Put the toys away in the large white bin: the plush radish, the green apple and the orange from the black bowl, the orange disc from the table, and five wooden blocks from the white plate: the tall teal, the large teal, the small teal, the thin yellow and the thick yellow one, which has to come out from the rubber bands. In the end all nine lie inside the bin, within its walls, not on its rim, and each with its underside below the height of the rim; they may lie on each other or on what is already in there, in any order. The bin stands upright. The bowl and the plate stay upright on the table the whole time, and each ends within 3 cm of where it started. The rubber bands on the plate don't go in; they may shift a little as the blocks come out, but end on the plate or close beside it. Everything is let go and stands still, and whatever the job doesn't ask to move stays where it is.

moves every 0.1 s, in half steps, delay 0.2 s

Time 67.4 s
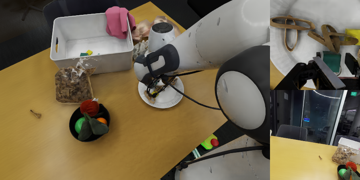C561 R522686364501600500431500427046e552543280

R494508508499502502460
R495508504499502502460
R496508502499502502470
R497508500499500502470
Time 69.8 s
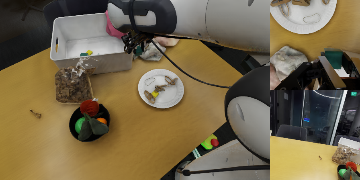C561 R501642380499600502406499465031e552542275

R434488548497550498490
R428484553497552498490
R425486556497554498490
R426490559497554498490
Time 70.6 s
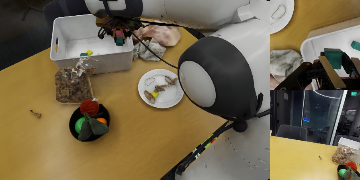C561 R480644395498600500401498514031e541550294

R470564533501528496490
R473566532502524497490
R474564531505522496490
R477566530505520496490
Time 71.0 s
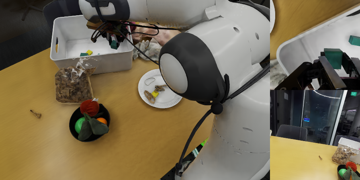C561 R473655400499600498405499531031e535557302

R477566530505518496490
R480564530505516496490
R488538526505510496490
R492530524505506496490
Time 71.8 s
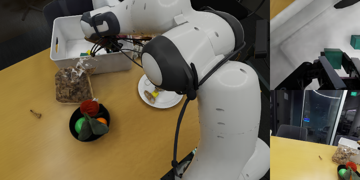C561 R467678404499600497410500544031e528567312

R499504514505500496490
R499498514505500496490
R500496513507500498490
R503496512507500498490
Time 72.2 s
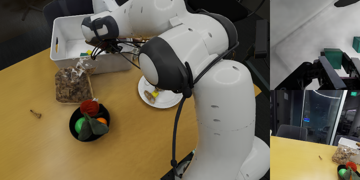C561 R466683405499600497410500544031e527570314

R503498510505500496490
R504498508505500496490
R504494508505500496490
R504494508505500496490
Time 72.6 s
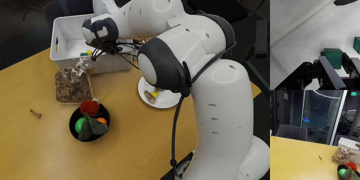C561 R466685405498600498410499544031e526571315

R504494508505500496490
R504494508505500496490
R504494508505500496490
R505494506505500496490
R505494506
R506494505
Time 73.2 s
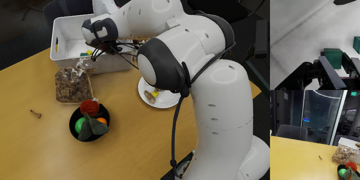C561 R465685406499600498410499544031e526571315

R506494502
R504494501
R506494499
R504494498
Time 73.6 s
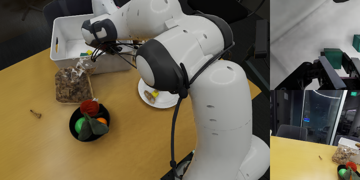C561 R466685406499600500410499544031e525571314

R504494498
R504494498
R502494497
R502494497
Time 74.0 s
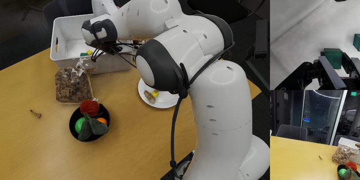C561 R466685407500600500410500544031e525571314

R501494496
R501494496
R501496496
R501496496
R501500496
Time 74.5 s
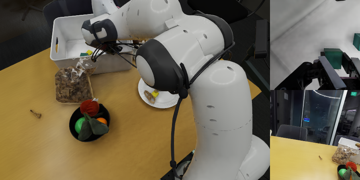C561 R466685407500600500410500544031e525571314

R502500494
R501502496
hold
hold
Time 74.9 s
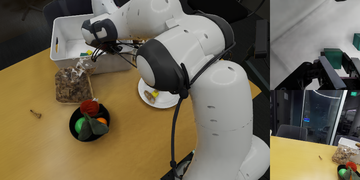C561 R466685407500600500410500544031e526570314

hold
R500498500500500500517
R500498500500500500517
R501470498500500500517
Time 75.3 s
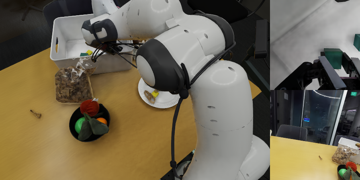C561 R466685406500600500410500544031e526570314

R501444498500500500510
R510402490
R517370480
R526348472498502499493
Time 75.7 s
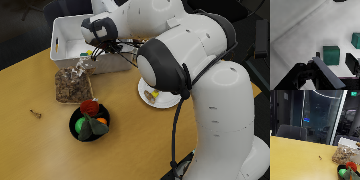C561 R466681407500600501410499544048e527568312

R534340465498504499493
R548356453498508499494
R556376445498510499500
R568420436497510500500
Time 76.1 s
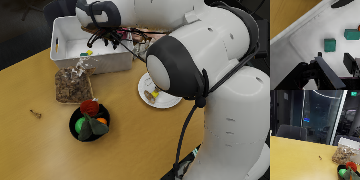C561 R469659403500600501411500545041e531560305

R574454431497512500500
R578486429497512500500
R577504428497514500500
R574510428499514502500
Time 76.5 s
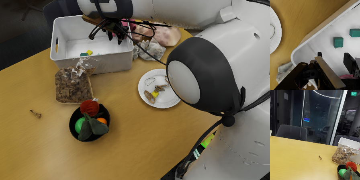C561 R477644395501600501413500550041e538551294

R572510431502514504500
R570508433502512504500
R569512434502512504500
R569518434502512504500
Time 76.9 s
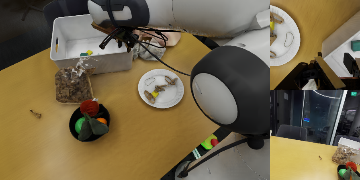C561 R488645384502600499417502555041e545546285

R566524439504512505500
R560536443505512504500
R557546448505512504500
R553552452503512502500
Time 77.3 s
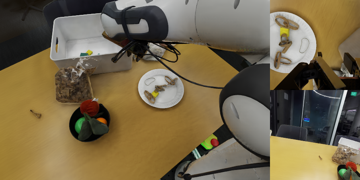C561 R498649373502600498420502560041e551542275

R554554455503512502500
R555554456503510502500
R556552459505510504500
R557552458505510504500
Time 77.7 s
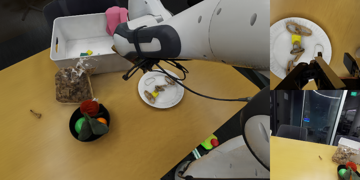C561 R506658365502600498424502565041e555541269

R556548459505512504500
R550542463505510504500
R539528474505508504500
R532520481506506502500
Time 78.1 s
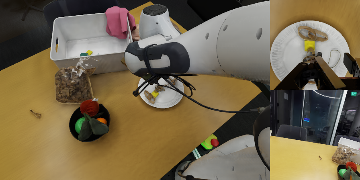C561 R514668357501600498427502568041e558541265

R527514488506506502500
R524512491504504501500
R524510495503504502500
R520506500503504502500
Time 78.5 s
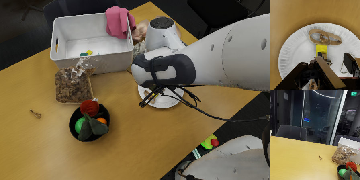C561 R519673351501600498429502570041e559541263

R518504503505504504500
R516502505505504504500
R515500504506502502500
R515500504
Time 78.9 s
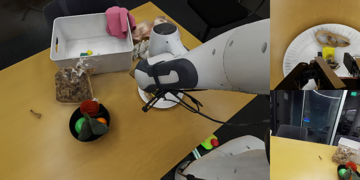C561 R521676349501600498430502571041e560541262

R512498507
R510494510
R508490513
R505488516
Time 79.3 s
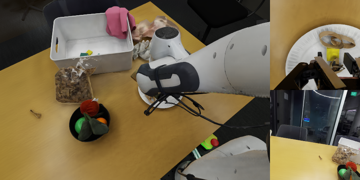C561 R522678347501600498430502571041e560541262

R505488516
R505490514
R503492510
R501496506
